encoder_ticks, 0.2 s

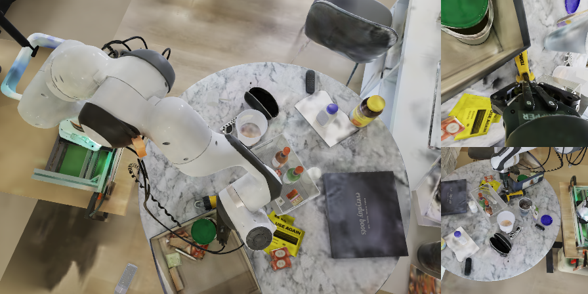R joints -13 42 -10 -102 32 125 -56, 551 -154 69, -13 39 -91, -17 90 41, 0. Camera 498 -303 1166, -5 28 -96, 98 19 0
1899,2526,1937,887,2412,3466,1406,0

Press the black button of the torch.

1905,2529,1941,869,2418,3488,1400,0
